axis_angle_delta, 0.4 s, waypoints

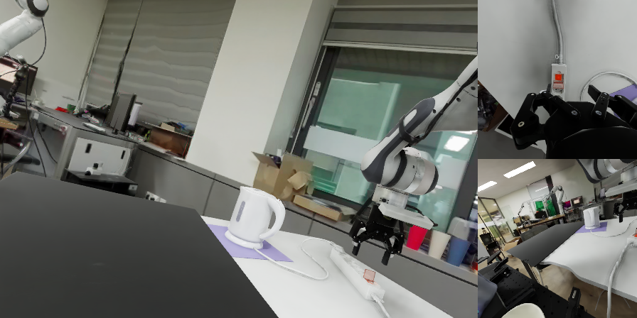R 570 -391 101, 0 0 -100, 46 89 0, 88. Camera 47 406 289, 88 -47 -2, -44 -85 30

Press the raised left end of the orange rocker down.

position: 0.5 1.4 -1.5; rotation: 0.09 0.10 -0.99 0.7
